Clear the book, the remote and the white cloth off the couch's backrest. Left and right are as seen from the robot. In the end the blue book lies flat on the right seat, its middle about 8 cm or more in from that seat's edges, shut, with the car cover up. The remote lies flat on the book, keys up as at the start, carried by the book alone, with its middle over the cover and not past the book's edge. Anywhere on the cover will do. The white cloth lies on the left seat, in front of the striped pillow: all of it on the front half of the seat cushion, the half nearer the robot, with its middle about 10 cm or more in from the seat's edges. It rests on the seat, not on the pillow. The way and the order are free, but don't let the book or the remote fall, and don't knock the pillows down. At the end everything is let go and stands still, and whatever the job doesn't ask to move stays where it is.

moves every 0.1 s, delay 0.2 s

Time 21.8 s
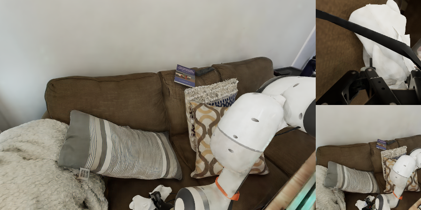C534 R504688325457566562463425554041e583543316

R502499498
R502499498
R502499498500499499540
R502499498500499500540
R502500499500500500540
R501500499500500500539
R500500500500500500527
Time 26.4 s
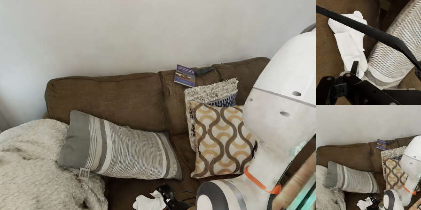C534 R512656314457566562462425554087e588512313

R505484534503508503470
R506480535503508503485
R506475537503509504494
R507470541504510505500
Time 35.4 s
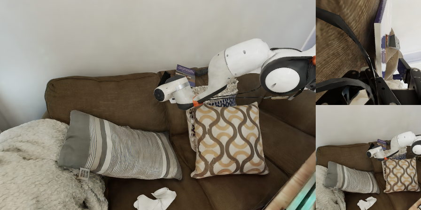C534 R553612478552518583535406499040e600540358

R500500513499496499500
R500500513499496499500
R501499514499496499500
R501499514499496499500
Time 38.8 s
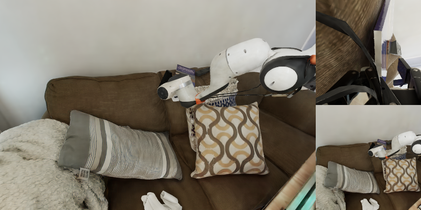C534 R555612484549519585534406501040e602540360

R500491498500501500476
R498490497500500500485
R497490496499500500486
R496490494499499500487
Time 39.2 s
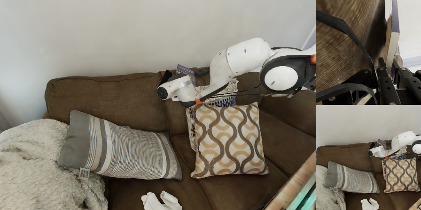C534 R555611484550518585534406500013e602539360

R495489493
R494480488
R492471483
R492463480
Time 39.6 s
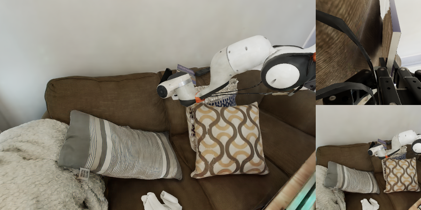C534 R555607483550517585534406499011e602536360

R493458478498498499490
R503447482498499496490
R514435488498499493490
R524427495498499490490
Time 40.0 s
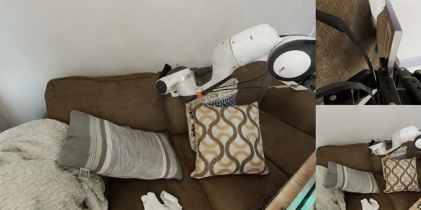C534 R552598479549519585534406501009e602526358

R530423499498499488490
R526442500499499490490
R520463499499499493490
R513482498500500496490
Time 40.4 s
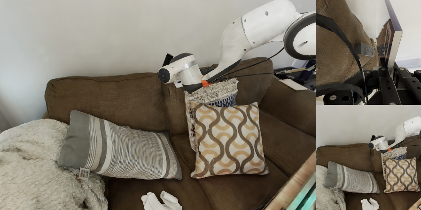C534 R556582479550517585527404503009e604514356

R507492499500499497490
R504494501
R503492502
R502491502
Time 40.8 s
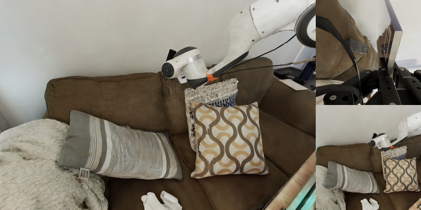C534 R559577478550516585524403504009e606507355

R501491502
R500493500
R499497500
hold
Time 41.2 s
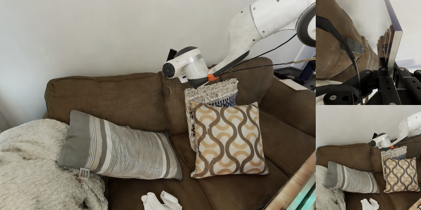C534 R560575478550514585523403503009e607506355

R499502500
R500503500
R500502500
hold
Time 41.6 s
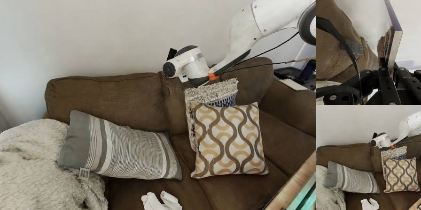C534 R560575478550515586522403504009e607505354

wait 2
R515501500499501500490
R530501500499502499490
R543501499498502499490
R539501498
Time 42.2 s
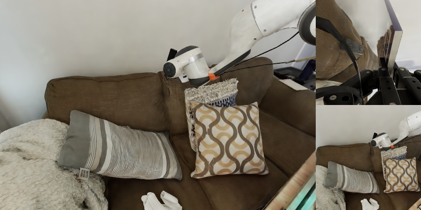C534 R562575478550514585521402504009e608504354

R541500497498501501490
R543499495498501502490
R547499494498501502490
R537499495
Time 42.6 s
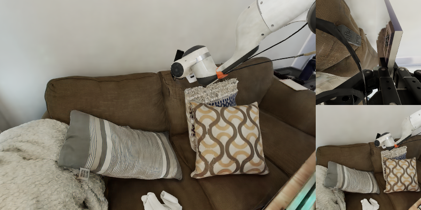C534 R573576479553516584519402507009e611499354

R539499495499500502490
R540499495499500502490
R545499495499501502490
R536499495
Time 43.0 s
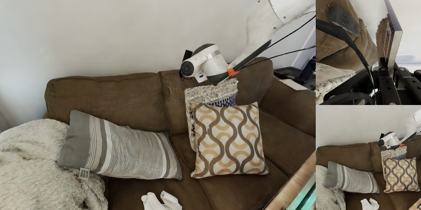C534 R587576478554518582518402510009e616492353

R537498495500501502490
R538498495500500502490
R543498496499500502490
R535498496
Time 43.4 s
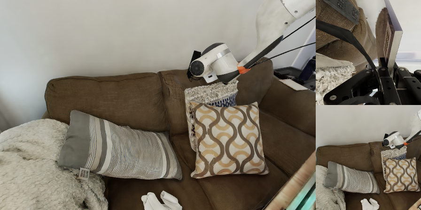C534 R597576477555519581517402512009e621488353

R537497496500501502490
R538497496500501502490
R541497496500501502490
R533497497
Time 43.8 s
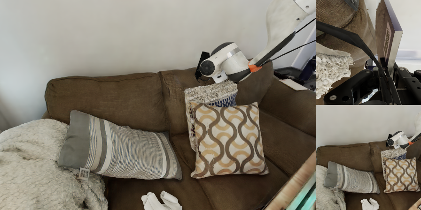C534 R610577477557521580516402514009e625484352

R535497496500501502490
R537497496
R541498496500501502490
R533498497
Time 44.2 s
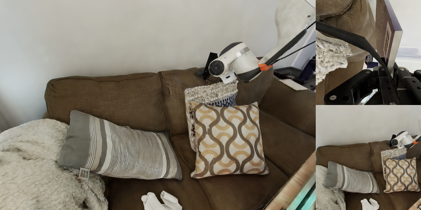C534 R622578476558522578515403516009e629480351

R535498496501501502490
R536498496501501502490
R540498496501502502490
R532497497501501503490
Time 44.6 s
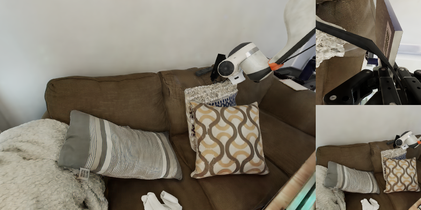C534 R634579475559523577514403518009e633478351

R533497497501501503490
R535497497501501502490
R540498496
R532498497502501502490
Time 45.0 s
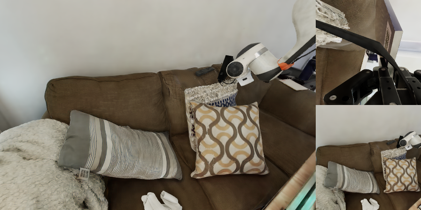C534 R647581473561525575514403521009e637476351

R534499497502502502490
R535499497502502502490
R539499497502502502490
R532497498502502502490
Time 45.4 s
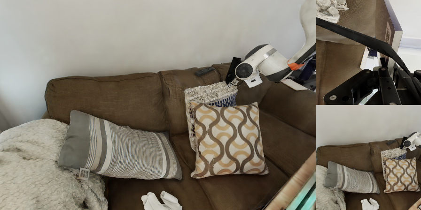C534 R657582471563526574514403522009e640475351

R534498498502502502490
R535498498502502502490
R539499497502502502490
R532498498503501502490
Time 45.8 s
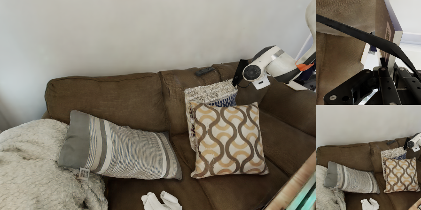C534 R669585470564527572514404523009e643474352

R534499498503501502490
R535499498503502502490
R540500497503502502490
R531499499503502502490
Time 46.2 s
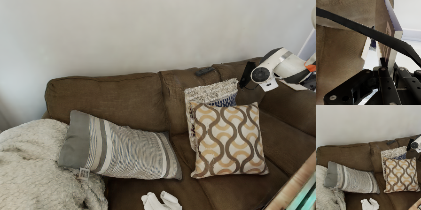C534 R680587468566527570514404524009e646474353

R533500499503502502490
R535502499503502502490
R540504499503502502490
R533503500503502501490
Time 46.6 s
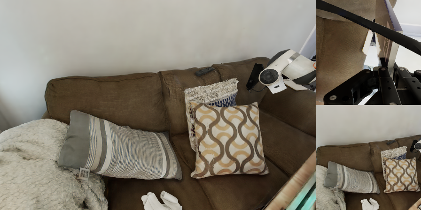C534 R692589465567528568515404525009e649474353

R535504501503502501490
R536506502503502501490
R540509502503502501490
R534508504503502500490
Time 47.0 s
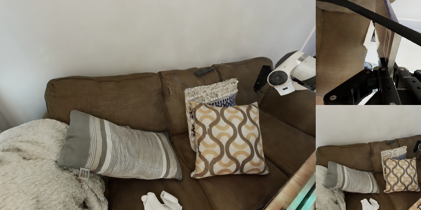C534 R703590462569529567516405525009e652474354

R536511504503502500490
R537513505503502500490
R541515505503502500490
R534512507503502500490
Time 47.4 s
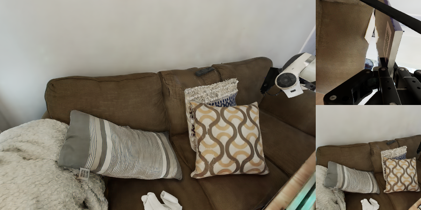C534 R714593459570529565516405526009e655475356

R536515509503502500490
R537517511503501500490
R541521511503501500490
R534518512503501500490
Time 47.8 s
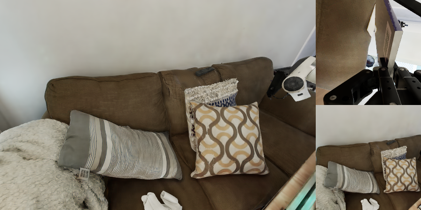C534 R725597456572530563517405526009e657477360

R534523512503501500490
R533527512503500500490
R535532511503500500490
R530528512503500500490
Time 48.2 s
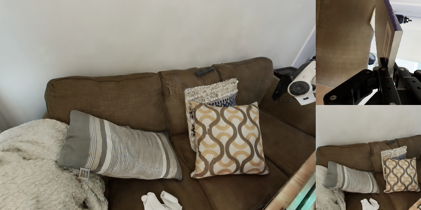C534 R734602454573530561517405527009e659481364

R528533512503499500490
R525537513503498500490
R525542513504498500490
R520536514504499500490
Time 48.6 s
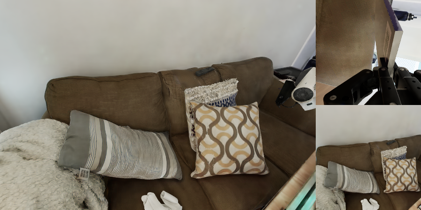C534 R743610452573531561517405528009e661487370

R517540514504498500490
R513543515505497500490
R512548514505496500490
R510540514505497499490
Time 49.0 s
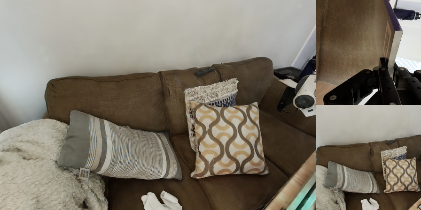C534 R748620451573532561517406529009e663495376

R507543514505497499490
R504546515506496500490
R502551514506495500490
R503543513506496501490
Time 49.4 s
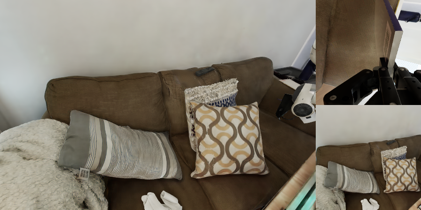C534 R751631450572532562516406530009e664505381

R503546512506496501490
R503548512506496501490
R502552512506496501490
R501544511505497501490e502549511
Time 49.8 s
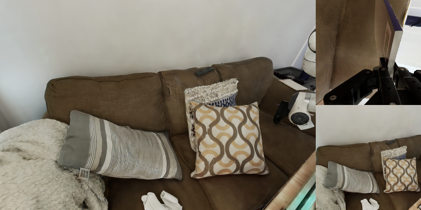C534 R751643450569532565515406530009e665515385

R501547510505496501490e501552510
R500549510506496501490
R500552510506495501490
R499545509506496501490
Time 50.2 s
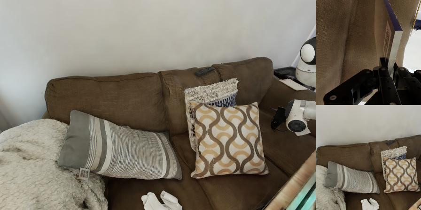C534 R751654450568532566514406531009e666525388

R499545509506497501490
R500541508506498501490e503547501
R501538508506498502490e504544500
R501533507506499502490
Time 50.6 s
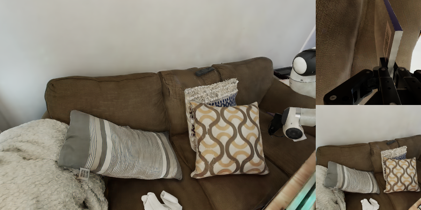C534 R750667450565532569512406531009e666537389

R502529506506500501490
R503524505506501501490
R504521504506501501490
R504519503506502501490
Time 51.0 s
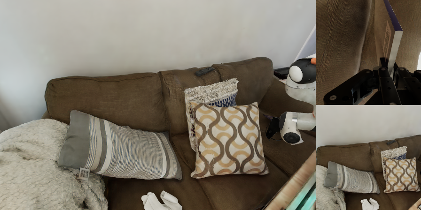C534 R750674451563532571512406532009e666544389

R504519503506502501490
R503519502506503501490
R502519502506503502490
R502517501506503502490
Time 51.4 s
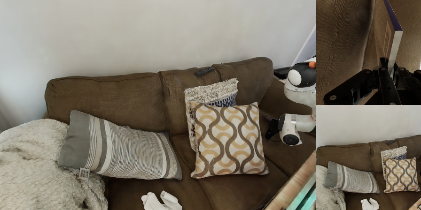C534 R750677452563532571511406532009e667548389

R502514500506503501490
R503511500506503501490
R502510500506503501490
R502509500506503501490
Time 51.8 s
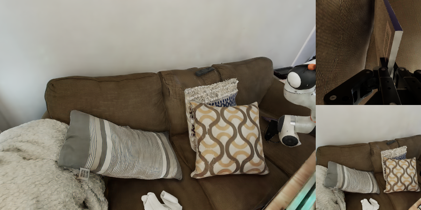C534 R750679452562532572511406532009e667550388

R502508500506504501490
R502508499505503501490
R502506499503502501490
R502503500
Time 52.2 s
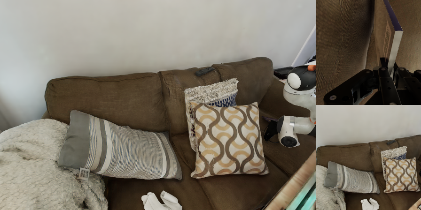C534 R750680452563530571512405529009e668551388

hold
R500498501
R500498500
R499498500
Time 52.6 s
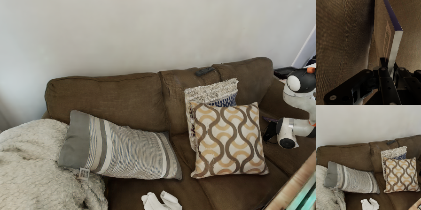C534 R751682452564529571513404526009e669553388

hold
hold
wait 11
R500499498
R500499498
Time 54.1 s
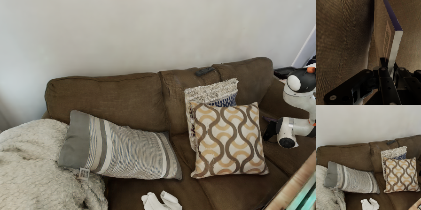C534 R751681453564529571514405527009e669553388

hold
hold
hold
hold
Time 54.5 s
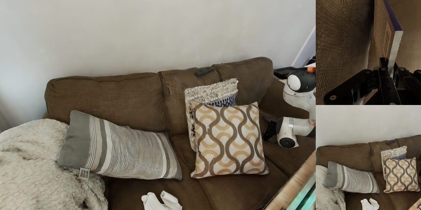C534 R751681452564529571514405527009e669553388

hold
hold
R500500501500500499518
R500500501500500499518
R500500501500500500518
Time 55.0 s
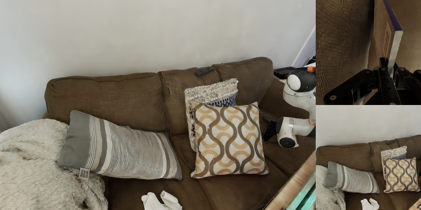C534 R751681452564529571514405527009e669552388

R500500500501500500509
hold
hold
hold
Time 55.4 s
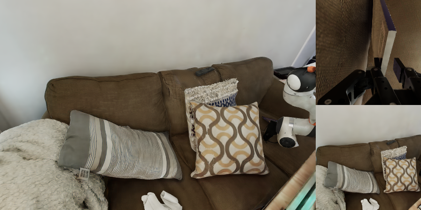C534 R751681452564529571513405527027e668552388

hold
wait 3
R500506500498501502517
R501510501496503504517
R502514502494504506531
